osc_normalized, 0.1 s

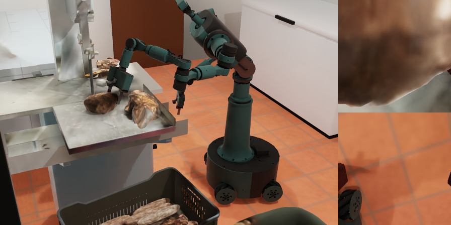R 405 -420 -16, 16 -2 -99, -2 -100 2, 86. L 830 500 546, 35 23 -91, 54 -84 0, 86. Base. Camera 723 2300 1410, -8 -88 -47, -100 9 0

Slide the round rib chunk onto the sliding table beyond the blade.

[0.000, 0.000, 0.000, 0.000, 0.000, 0.000, -1.00, 0.027, 0.026, 0.003, -0.001, 0.001, -0.039, -0.99, 0.000, 0.000, 0.000]
